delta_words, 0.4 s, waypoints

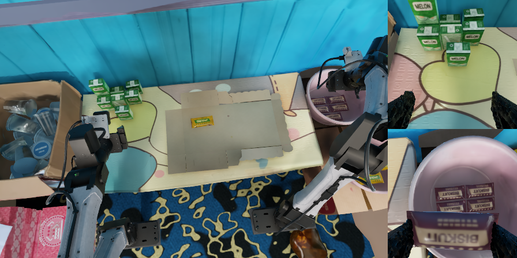R 504 748 445, 10 93 36, 99 -10 -2, 72. L -283 723 266, -8 65 75, 100 0 10, 79. Camera 872, -1 94 35, 100 2 0

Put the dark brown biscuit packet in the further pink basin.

R right 59 down 60 away 10 tipnear 4 ccw 4 tipleft 3 close 2
